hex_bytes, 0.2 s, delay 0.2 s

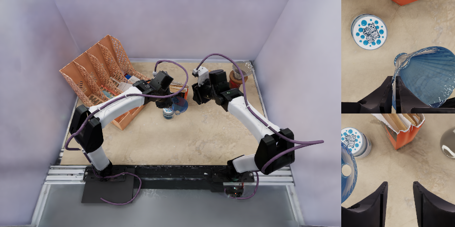R 140 762 529, -46 65 61, 80 0 60, 33. L 6 781 488, 33 83 45, 93 -38 1, 5. Camera 955, 1 87 49, 100 -1 0

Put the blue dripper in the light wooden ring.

80D77D7E983075D951A2B8108097FA7FA80D7FAFFF
